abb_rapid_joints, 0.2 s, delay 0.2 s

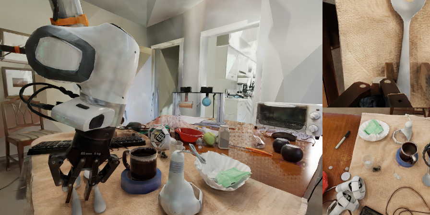R joints -14 -2 -4 -170 16 152 66, 243 -60 24, -20 22 -95, 96 -14 -23, 29. Camera 159 -415 242, 66 74 -9, 75 -66 2
MoveAbsJ [-13.7,-2.4,-4.4,-169.6,15.6,152.5,66.3], vmax, fine, tool0;
g_MoveTo 28.6;

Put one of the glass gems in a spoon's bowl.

MoveAbsJ [-14.0,-4.4,-4.9,-169.6,13.8,150.6,67.8], vmax, fine, tool0;
g_MoveTo 28.3;
